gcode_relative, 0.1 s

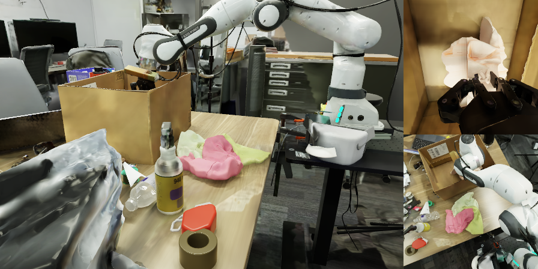R 828 120 135, 20 1 -98, 98 5 20, 27. Camera 204 1222 456, 28 -89 -35, -95 -30 0

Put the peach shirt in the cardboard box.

G91 G1 X0.0 Y0.0 Z0.0 A0.0 B0.0 C0.0 S0.2
